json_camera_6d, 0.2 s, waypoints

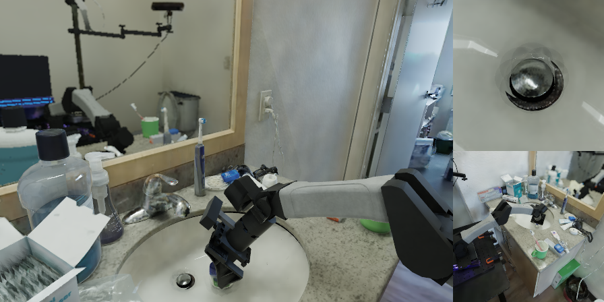R -3 294 661, -63 70 33, 16 -31 94, 62. Camera 396, 4 -94 -34
{"arm": {"position": [-0.003, 0.294, 0.661], "rotation": [-0.758, -0.646, -0.085, 0.157, -0.307, 0.939], "gripper": 0.062}}

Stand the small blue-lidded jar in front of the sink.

{"arm": {"position": [-0.004, 0.291, 0.661], "rotation": [-0.755, -0.650, -0.090, 0.155, -0.310, 0.938], "gripper": 0.061}}
